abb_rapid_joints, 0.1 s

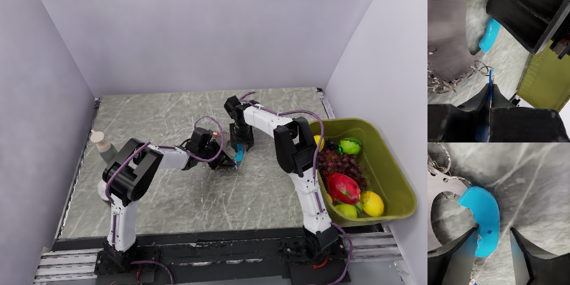R joints 25 134 107 -54 7 25, 417 -117 17, 19 -5 -98, -1 -100 5, 41. L joints -36 119 64 12 27 -68, 330 -66 46, 27 -76 -60, 21 -56 80, 4. Camera -141 19 881, 57 -2 -82, -6 -100 -2
T_ROB_R: MoveAbsJ [25.0,134.4,107.3,-53.9,7.0,25.5], vmax, fine, tool0;
T_ROB_R: g_MoveTo 41.2;
T_ROB_L: MoveAbsJ [-36.0,119.1,64.1,12.4,26.6,-68.3], vmax, fine, tool0;
T_ROB_L: g_MoveTo 3.9;

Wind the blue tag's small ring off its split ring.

T_ROB_R: MoveAbsJ [25.3,128.9,105.4,-52.2,5.4,23.6], vmax, fine, tool0;
T_ROB_R: g_MoveTo 35.5;
T_ROB_L: g_MoveTo 0.0;
